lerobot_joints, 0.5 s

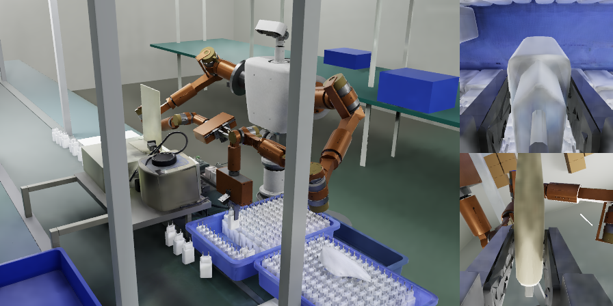R joints 142 -69 -141 -120 62 22 -157, 231 49 352, 0 100 0, -94 0 34, 13. L joints 29 57 -23 -117 -70 94 -89, 379 290 152, 1 0 -100, -1 -100 0, 23. Camera 1241 1540 933, -53 -78 -34, -83 56 0
{"right_j1.pos": 142.0, "right_j2.pos": -69.1, "right_j3.pos": -141.5, "right_j4.pos": -119.7, "right_j5.pos": 62.4, "right_j6.pos": 22.0, "right_j7.pos": -157.2, "right_grip.pos": 16, "left_j1.pos": 29.1, "left_j2.pos": 56.9, "left_j3.pos": -23.3, "left_j4.pos": -117.4, "left_j5.pos": -70.3, "left_j6.pos": 93.6, "left_j7.pos": -88.9, "left_grip.pos": 27}

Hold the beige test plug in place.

{"right_j1.pos": 142.0, "right_j2.pos": -69.1, "right_j3.pos": -141.5, "right_j4.pos": -119.7, "right_j5.pos": 62.4, "right_j6.pos": 22.0, "right_j7.pos": -157.2, "right_grip.pos": 8, "left_j1.pos": 36.8, "left_j2.pos": 58.9, "left_j3.pos": -19.0, "left_j4.pos": -112.3, "left_j5.pos": -61.1, "left_j6.pos": 87.1, "left_j7.pos": -85.6, "left_grip.pos": 13}
